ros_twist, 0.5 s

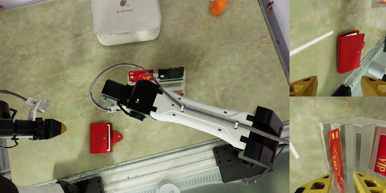R 254 -2 115, 23 -6 -97, 96 -16 23, 21. L 222 293 86, -16 -70 -70, -13 -68 72, 50. Camera 144 17 808, 16 -4 -99, -23 -97 0

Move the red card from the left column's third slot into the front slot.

right_twist: {linear: {x: 0.012, y: 0.012, z: -0.022}, angular: {x: -0.37, y: 0.14, z: -0.01}}
right_gripper: {position: 0.022}
left_twist: {linear: {x: 0.000, y: 0.000, z: 0.000}, angular: {x: 0.00, y: 0.00, z: 0.00}}
left_gripper: {position: 0.050}
